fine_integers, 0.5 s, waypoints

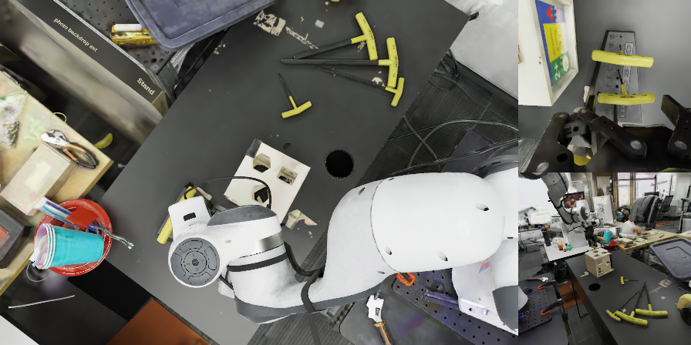R 571 280 131, 12 -4 -99, -12 99 -5, 88. Camera 476 209 1111, 8 -11 -99, -83 -56 0
57085,27968,13119,-1926,30201,-663,8779

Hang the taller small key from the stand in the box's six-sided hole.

57544,27904,11211,-1660,30161,-910,8742
